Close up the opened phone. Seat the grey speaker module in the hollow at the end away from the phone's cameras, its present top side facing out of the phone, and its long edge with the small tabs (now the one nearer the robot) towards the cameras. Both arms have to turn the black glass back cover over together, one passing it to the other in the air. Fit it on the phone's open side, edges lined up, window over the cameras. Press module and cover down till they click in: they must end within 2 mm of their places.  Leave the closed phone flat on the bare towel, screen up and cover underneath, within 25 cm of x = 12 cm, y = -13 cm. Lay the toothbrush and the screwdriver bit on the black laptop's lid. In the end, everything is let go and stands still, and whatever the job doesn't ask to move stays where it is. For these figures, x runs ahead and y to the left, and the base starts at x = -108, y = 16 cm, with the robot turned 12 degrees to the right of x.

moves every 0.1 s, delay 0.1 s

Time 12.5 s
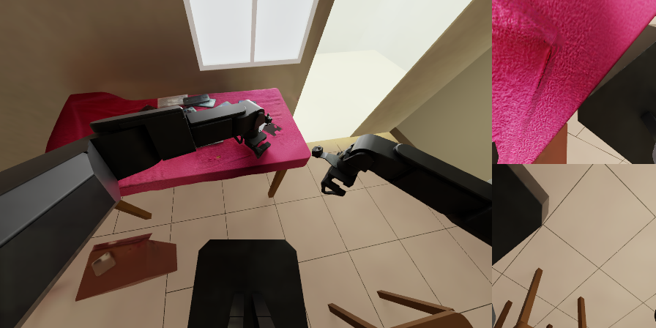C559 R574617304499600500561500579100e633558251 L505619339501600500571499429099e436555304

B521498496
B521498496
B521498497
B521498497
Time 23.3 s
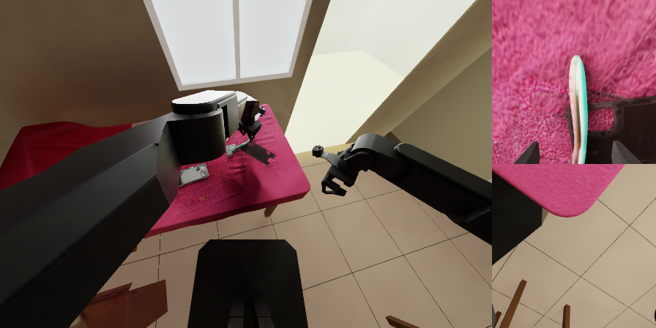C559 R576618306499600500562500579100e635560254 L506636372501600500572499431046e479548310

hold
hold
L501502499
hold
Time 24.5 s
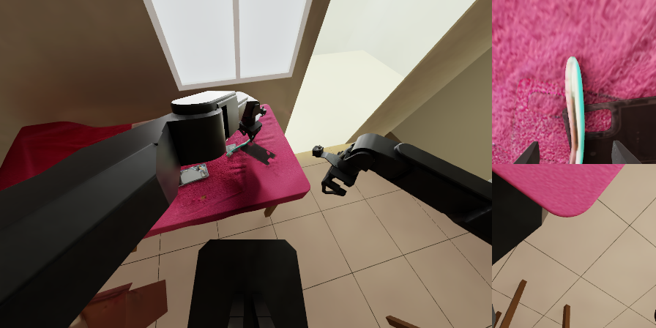C559 R576618306499600500562500579100e635560253 L506636372501600500572499431046e476549310

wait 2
L501493491
L501484482
L509481469500504497500e429509504
L520481460500505496500
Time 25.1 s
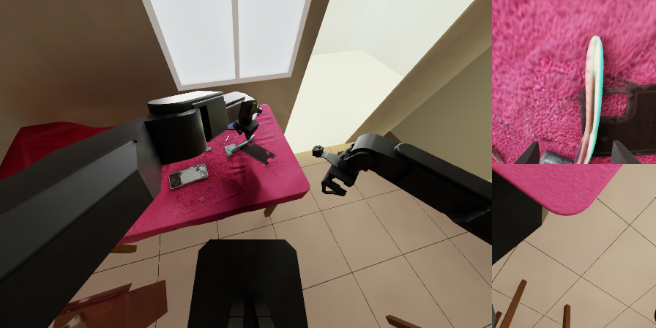C559 R576618306499600500562500579100e635560254 L501633370497600501576503436046e462550311

L526484454499506496500
L524488455499507496500
L515494473500506497500
L509496479500504498500
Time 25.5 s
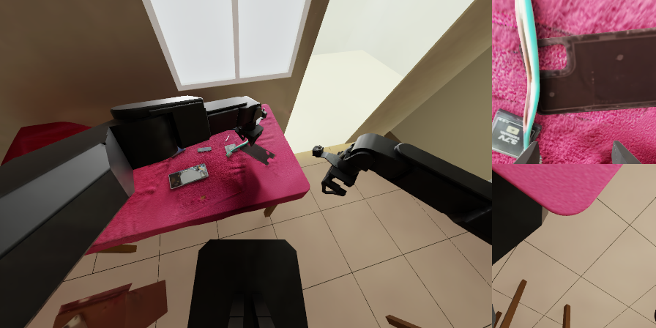C559 R576618306499600500562500579100e635560254 L507628355500600500573500432046e448553311

L506496479
L506497477e490495501
L506499484e497491503
L503498488501503502500
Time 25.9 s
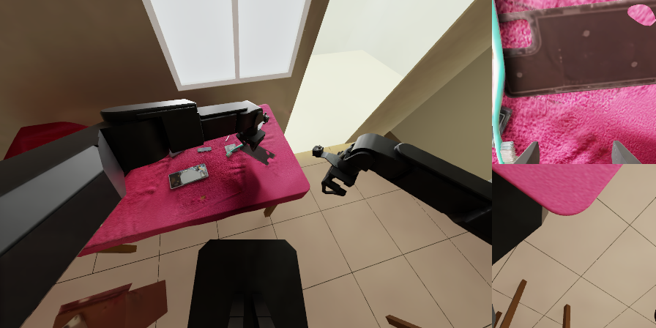C559 R576618306499600500562500579100e635560254 L508629347500600498573498432046e444553310

L502492494
L504493492
L503496491
L502497492e499490504
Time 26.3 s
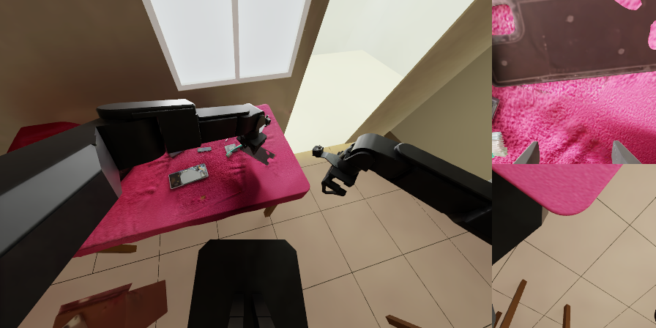C559 R576618306499600500562500579100e635560254 L508626345500600499574499433046e443551310

L501498492e500488504
L500495495
L502495496
L502498496
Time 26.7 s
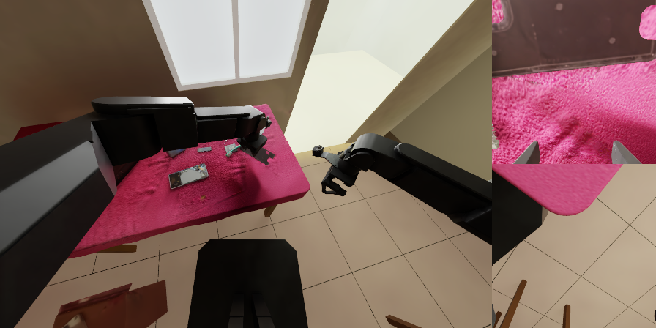C559 R576618306499600500562500579100e635560254 L508626342500600499574500432046e443549311

L501499499
hold
hold
B506499500
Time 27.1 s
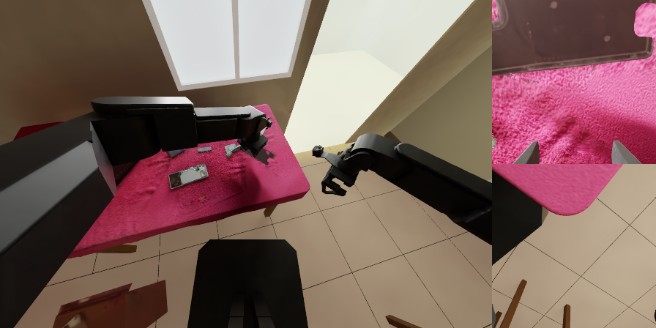C559 R576618306499600500562500579100e635560254 L508626342500600499573500432046e443549311

B511499500
B516500500
B519500500
B520500500
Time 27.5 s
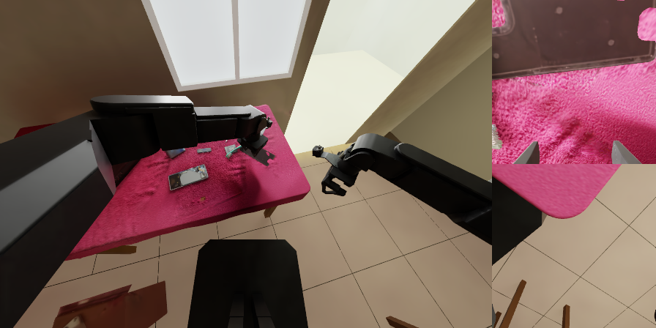C559 R576618307499600500562500579100e635560255 L508625343500600500573500432046e443549312

B520500500
B520500500
B520500500
B520500500
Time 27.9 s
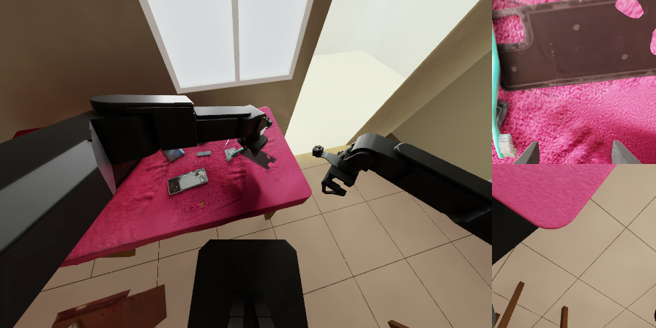C558 R573616304499600500562500578100e632558251 L506624340500600500573500431046e440547310

B520500500
B521500500
B521500500
B521500500
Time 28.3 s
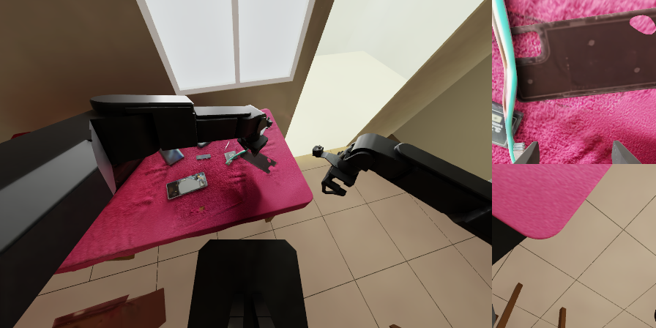C558 R573616305499600500562500579100e632558253 L505623341500600500573500432046e440547311

B521500500
B520500500
B520500500
B520500500
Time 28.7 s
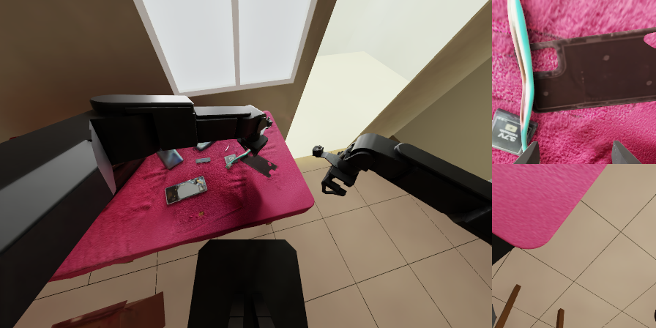C559 R574617302499600500562500579100e634558249 L507624337500600500573500432046e441548307

B520500500
B520500500
B520500500
B520500500
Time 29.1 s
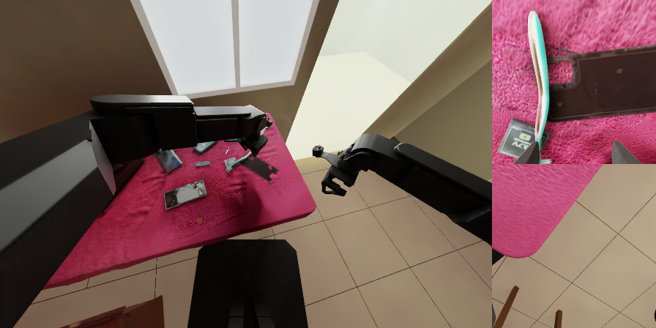C558 R573618303499600500562500579100e632560251 L505625339500600500573500432046e440549309

B520500500
B521500500
B516499500
B511499500
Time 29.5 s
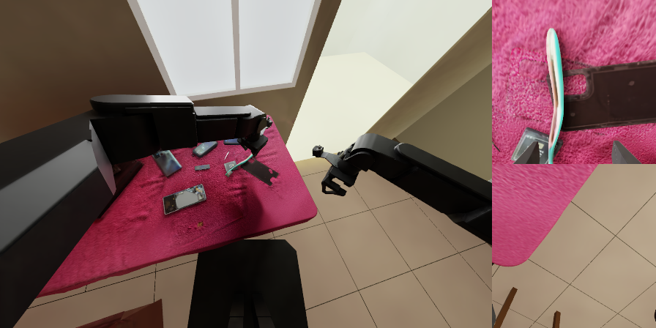C558 R575615305499600500561500579100e635557252 L507623340500600500574500433046e442546308

B506499500
hold
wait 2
L497515501
L494526502
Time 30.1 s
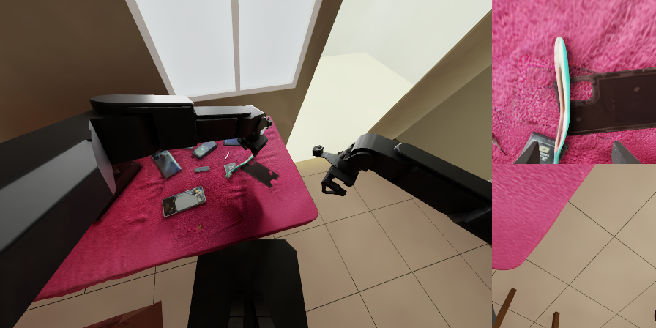C558 R574617303499600500561500579100e634559251 L507625339501600501572500431046e441549307

L492526502
L492528500498498501500
L496525500
L495523501
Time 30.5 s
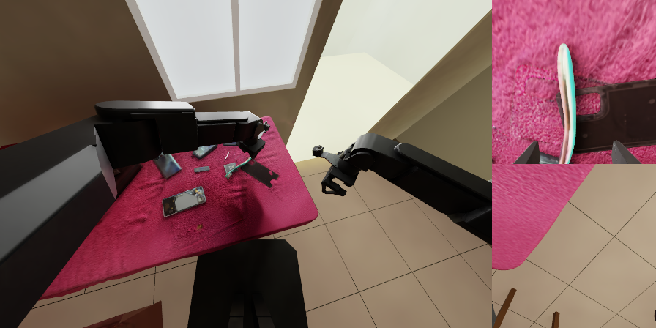C558 R574617303499600500561500579100e634559251 L505633340502600500573499431046e441552307

L498521499
L501518499
L503514498
L503513498
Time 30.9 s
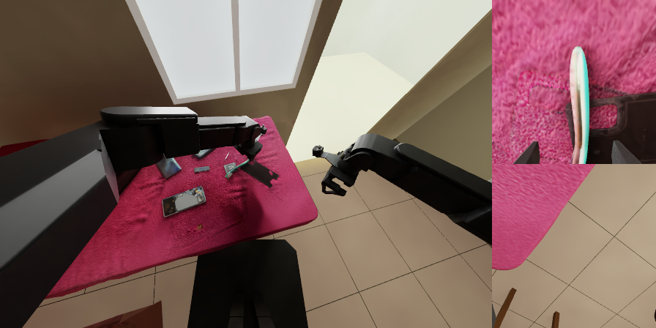C558 R574617303499600500561500579100e634559251 L503637340501600500573499432046e442554306

L502513498
L502515497
L502516497
L503513497
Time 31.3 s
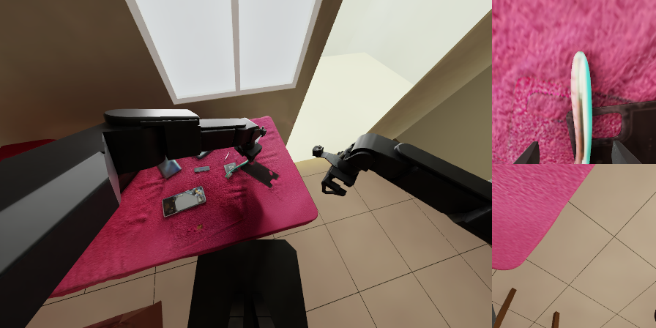C558 R574617303499600500561500579100e634559251 L503640340501600500573499432046e443555305

L503510498
L503507498
L503507498
L503507498
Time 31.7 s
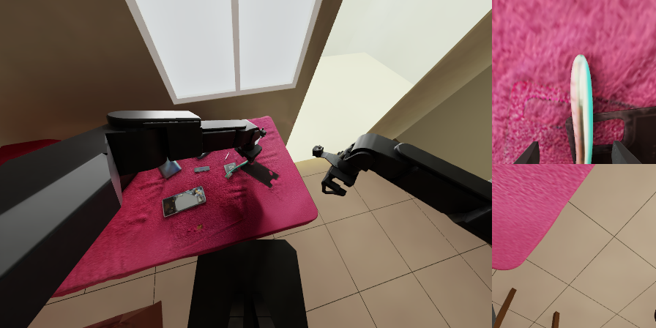C558 R574617303499600500561500579100e634559251 L503641340501600500573499432046e444556305

L503507498
L502506497
L501504499
L500502500
